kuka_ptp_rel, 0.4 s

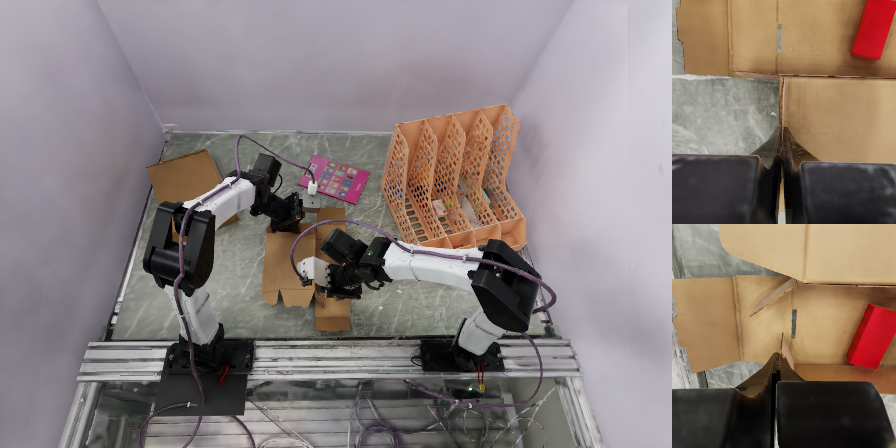R joints 59 94 57 -31 -15 -29, 145 -5 49, -4 44 -90, 100 4 -2, 0. L joints -18 104 72 -41 39 65, 326 108 74, 0 -68 -74, -100 -2 1, 1. Camera -186 43 943, 52 -4 -85, -1 -100 4

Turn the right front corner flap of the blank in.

R: PTP_REL {A1 -1.02, A2 0.97, A3 1.12, A4 -0.36, A5 -0.34, A6 -0.88}
L: GRIP(0.0)
